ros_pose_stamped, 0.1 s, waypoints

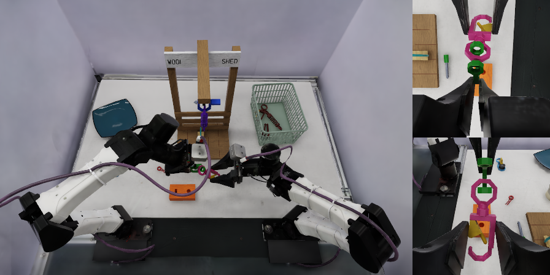R 144 -18 201, -2 100 -9, 100 2 1, 34. L 147 62 235, 3 -71 -71, -100 -3 -1, 5. Camera -165 14 956, 51 -1 -86, 0 -100 1
right_pose: {position: {x: 0.1442, y: -0.0184, z: 0.2009}, orientation: {x: -0.515, y: -0.531, z: -0.472, w: 0.480}}
right_gripper: {position: 0.0339}
left_pose: {position: {x: 0.1465, y: 0.0619, z: 0.2354}, orientation: {x: 0.662, y: -0.645, z: 0.277, w: 0.265}}
left_gripper: {position: 0.0053}

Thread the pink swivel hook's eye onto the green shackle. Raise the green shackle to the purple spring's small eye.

right_pose: {position: {x: 0.1441, y: -0.0184, z: 0.2005}, orientation: {x: -0.515, y: -0.531, z: -0.472, w: 0.480}}
right_gripper: {position: 0.0000}
left_pose: {position: {x: 0.1468, y: 0.0548, z: 0.2445}, orientation: {x: 0.669, y: -0.639, z: 0.270, w: 0.267}}
left_gripper: {position: 0.0000}
